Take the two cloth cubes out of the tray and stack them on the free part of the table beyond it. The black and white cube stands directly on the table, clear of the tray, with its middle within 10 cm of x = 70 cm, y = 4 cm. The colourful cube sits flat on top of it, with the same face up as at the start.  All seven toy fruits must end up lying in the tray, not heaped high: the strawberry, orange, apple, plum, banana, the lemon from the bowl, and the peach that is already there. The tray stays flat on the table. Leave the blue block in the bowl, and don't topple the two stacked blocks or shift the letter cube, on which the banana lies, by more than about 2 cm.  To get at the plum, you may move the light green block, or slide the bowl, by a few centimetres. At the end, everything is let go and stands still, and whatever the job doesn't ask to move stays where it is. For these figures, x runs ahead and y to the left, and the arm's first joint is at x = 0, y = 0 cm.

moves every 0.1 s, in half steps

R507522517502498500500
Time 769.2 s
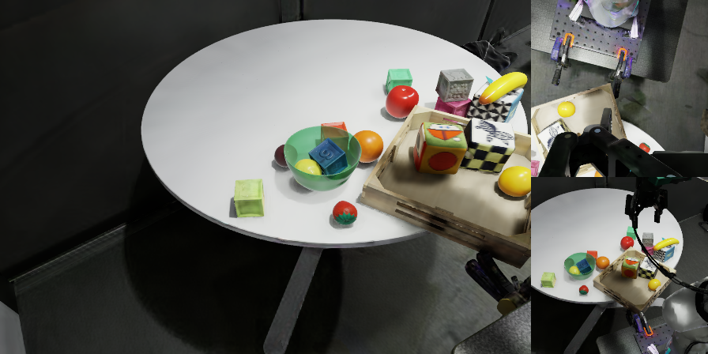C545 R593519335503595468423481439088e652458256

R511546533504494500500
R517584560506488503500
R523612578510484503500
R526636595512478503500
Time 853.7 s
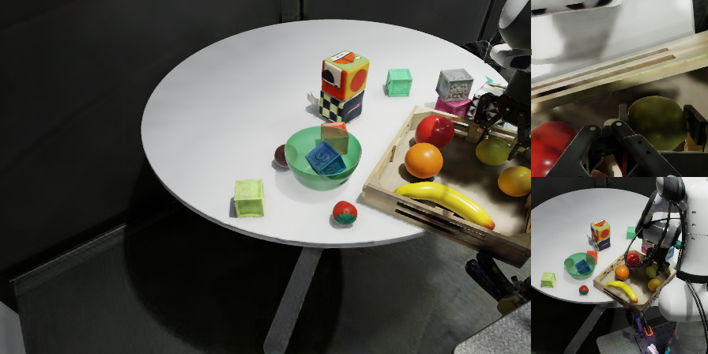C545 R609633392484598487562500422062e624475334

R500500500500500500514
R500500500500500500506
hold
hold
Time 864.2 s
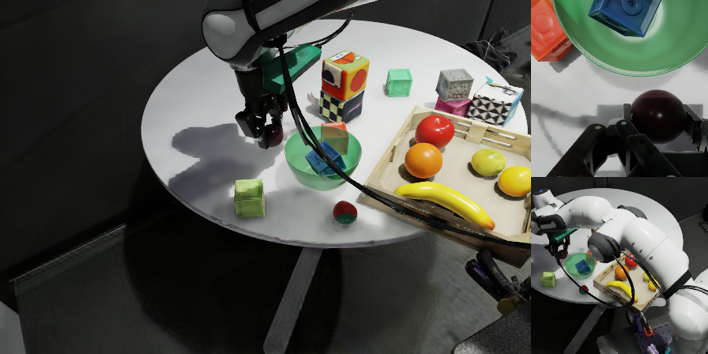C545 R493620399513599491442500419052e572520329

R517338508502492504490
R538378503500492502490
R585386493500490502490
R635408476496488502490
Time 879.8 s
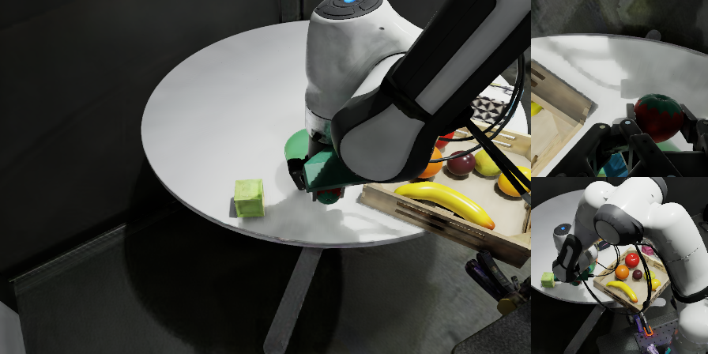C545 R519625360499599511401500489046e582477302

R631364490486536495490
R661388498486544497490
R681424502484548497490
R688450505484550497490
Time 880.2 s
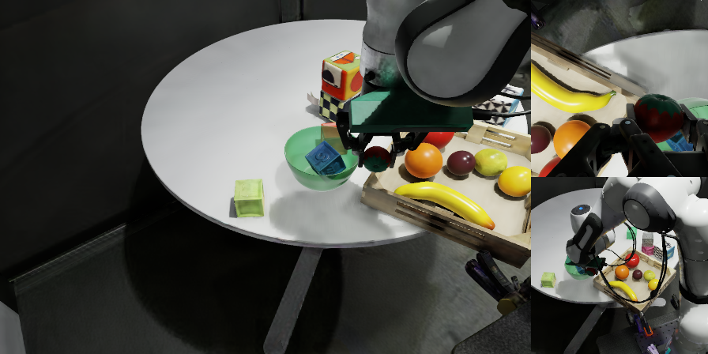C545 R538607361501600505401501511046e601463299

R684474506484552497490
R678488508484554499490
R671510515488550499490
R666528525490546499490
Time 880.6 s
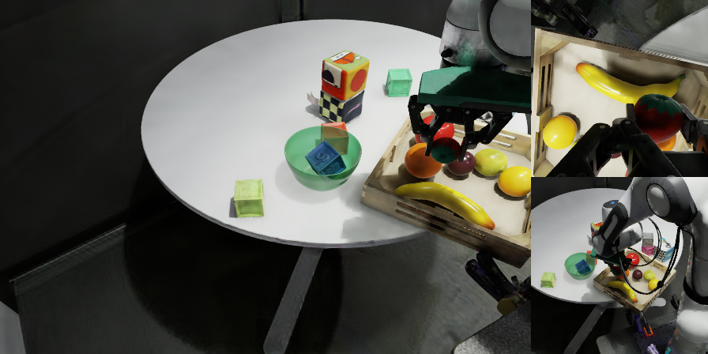C545 R570607363504600496409505540046e615458299

R648560527492542499490
R630586528494538499490
R587606534496526500490
R556622543498514496490
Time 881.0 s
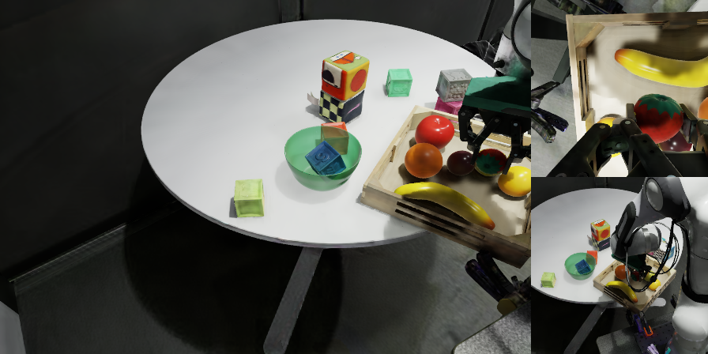C545 R590617364501600491419506558046e614460304

R525618540500504496490
R505610537
R493588532
R489570531
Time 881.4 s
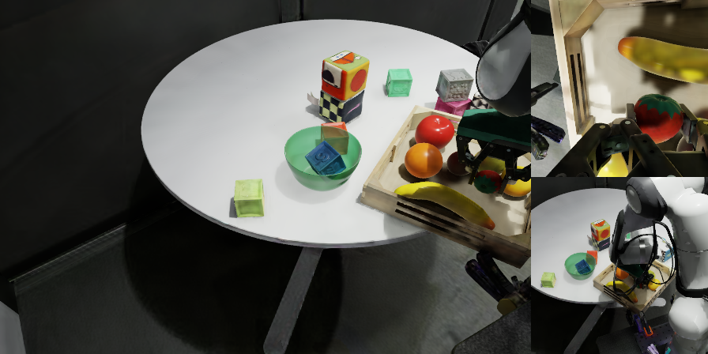C545 R593631365503600491420508560046e603467313

R489552529
R489542529
R492524521
R495512514500498500490
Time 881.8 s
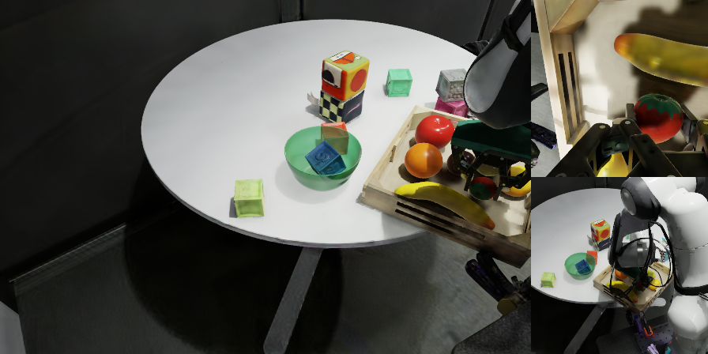C545 R593635366504600491420509560046e600471317

R495506514
R493506513
R493506513
R493506513
R495506514
R495506514
R495506514
R495506512
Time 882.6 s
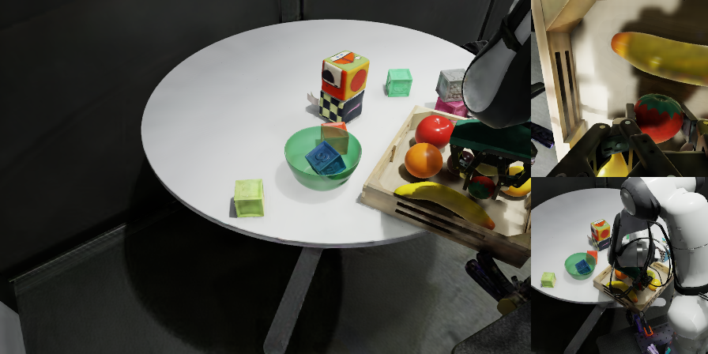C545 R592635367504600492420508560046e600471317

R497506508
R500506504
hold
hold
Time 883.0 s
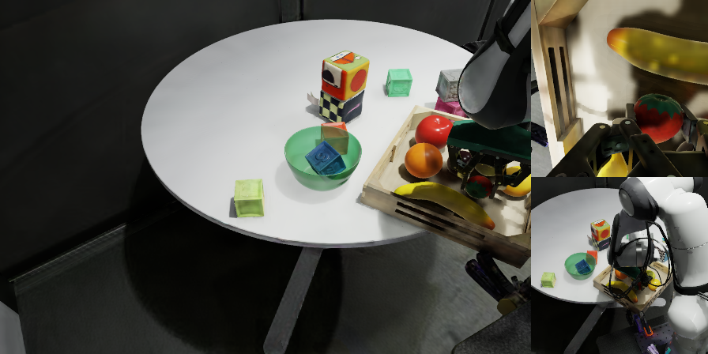C545 R592636368504600492420508559046e599472318

hold
hold
R500498498
R500498498
R500498498
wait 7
R498496498
R498496498
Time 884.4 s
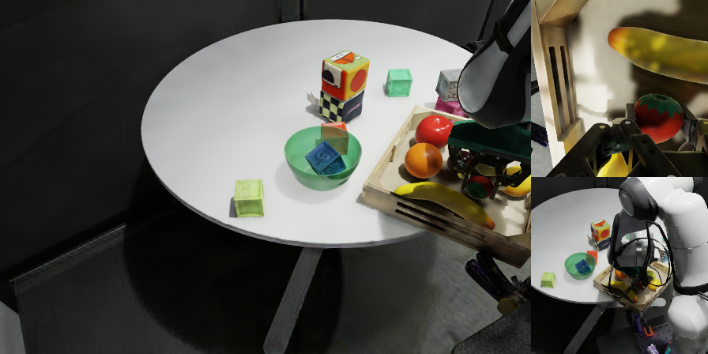C545 R592636368504600491420509559046e599472318

R498496498500500500514
R498496498500500500513
R498496498500500500513
R498498498500500500506
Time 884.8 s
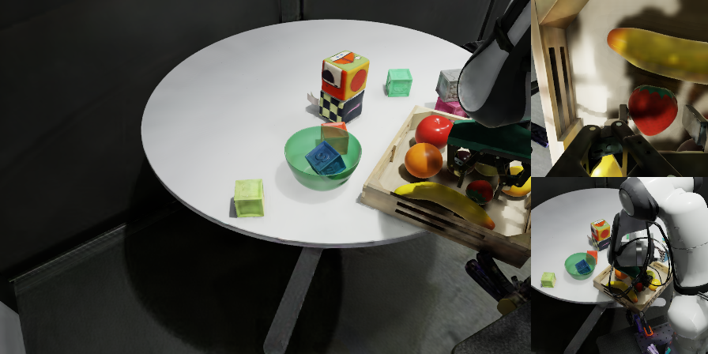C545 R592636368504600491420508559059e599472318

hold
hold
hold
hold
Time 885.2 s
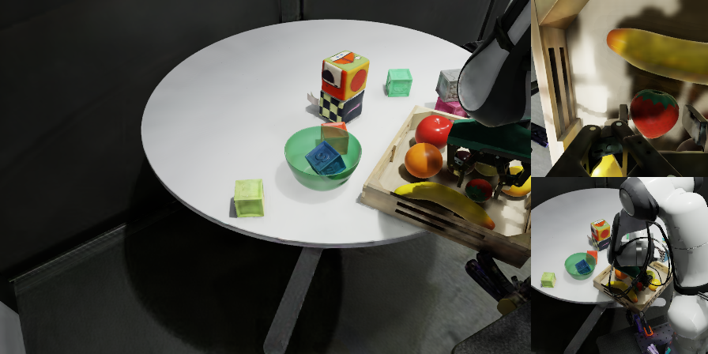C545 R592636368504600491420508559059e600471317

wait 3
R503478494
R505458490
R500426498
R493400507
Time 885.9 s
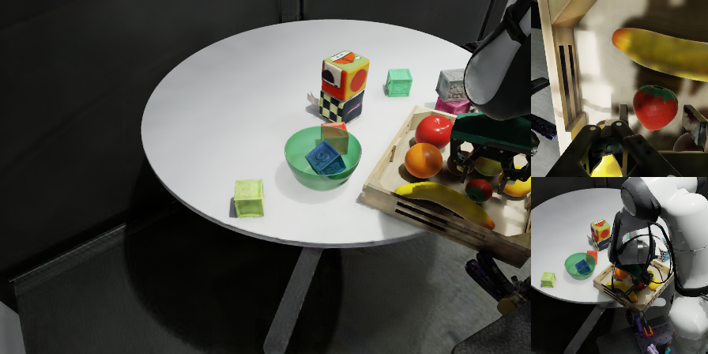C545 R593631368505599491419509558059e602469314

R474384542
R460378571
R459390577
R465406577
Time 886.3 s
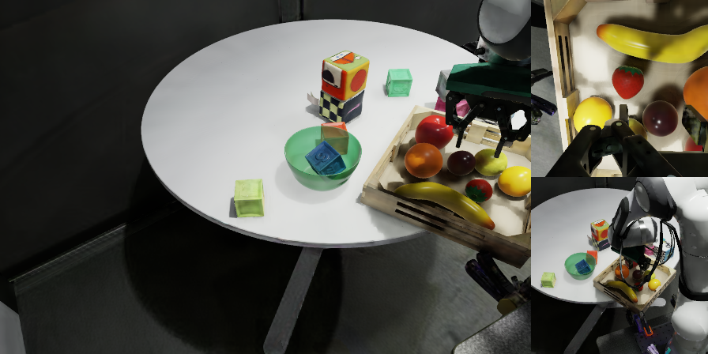C545 R587614376503600491419508558059e610462307

R479426558
R486442543
R494468526
R497490516
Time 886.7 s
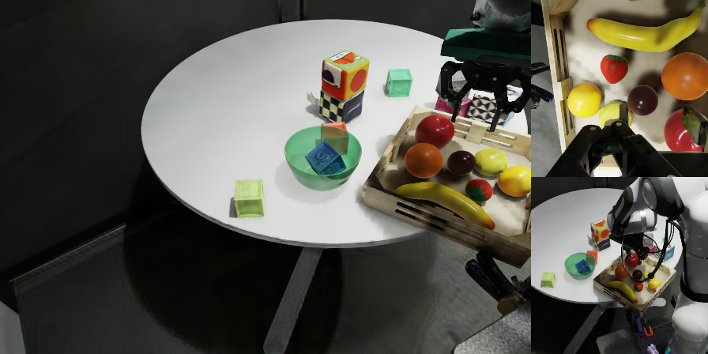C545 R585605381503600491419508558059e614460305

R499500510
R499504510
R499504510
R501504512
R501504512
R501504512
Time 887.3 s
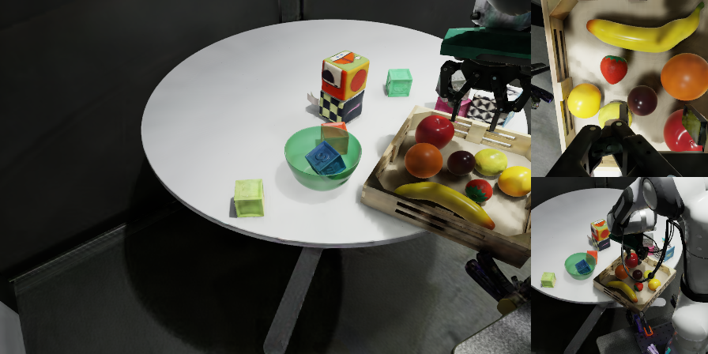C545 R585605381503600490419508559059e614460305

R501504512
R501504512
R499504510
R499504508
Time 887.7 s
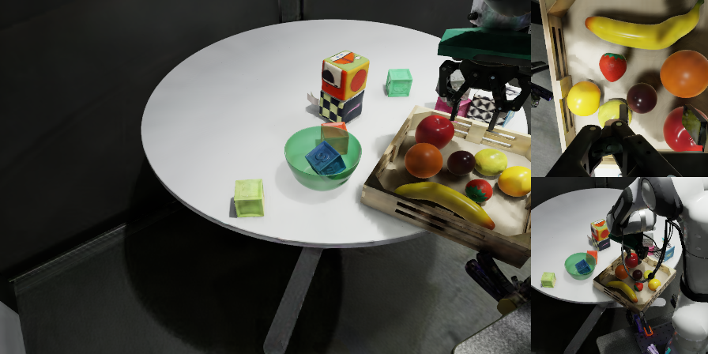C545 R585605382504600491420508559059e613460306

R500502504
hold
hold
hold
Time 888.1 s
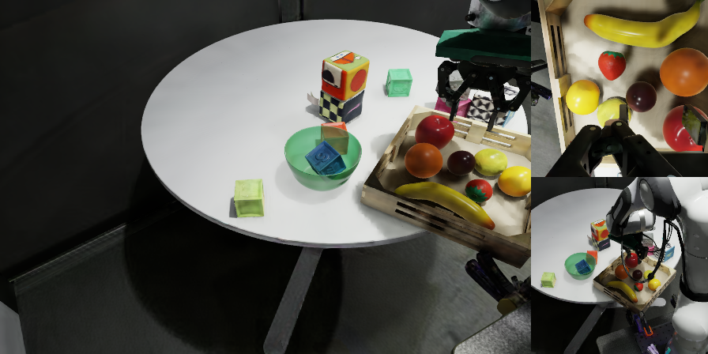C545 R585606382505600491420509559059e612461306

hold
hold
hold
hold
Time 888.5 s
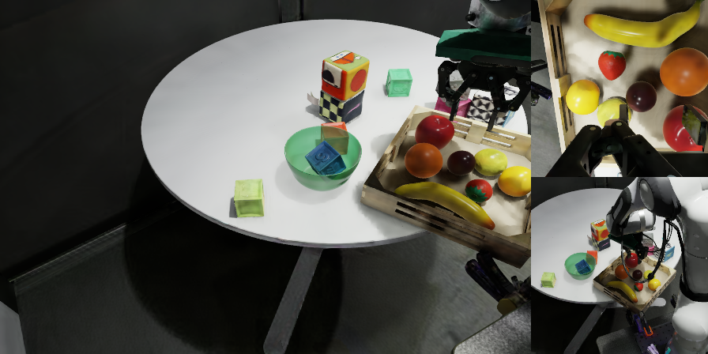C545 R585606382505600491420509559059e612461306

hold
hold
hold
hold
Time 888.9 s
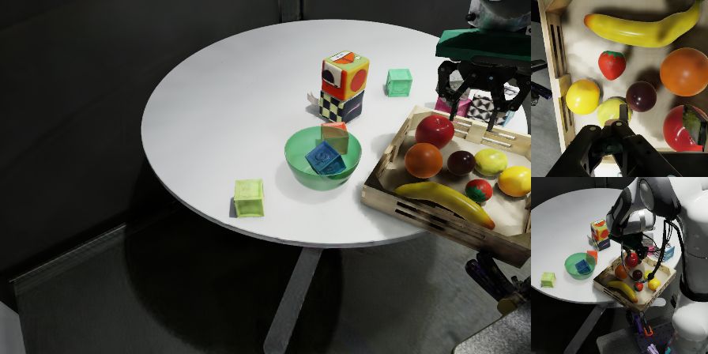C545 R585606382505600491420509559059e612461306

hold
hold
hold
hold
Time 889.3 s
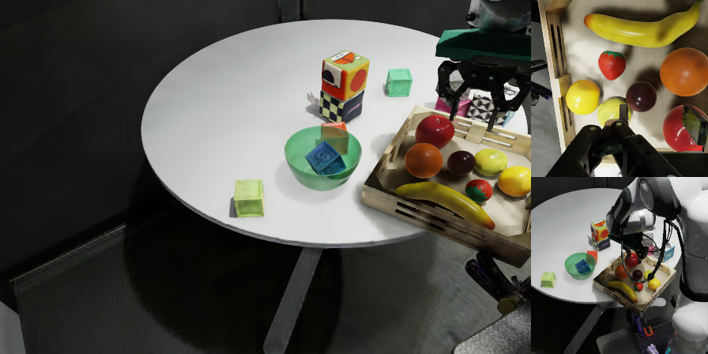C545 R585606382505600491420509559059e612461306

done
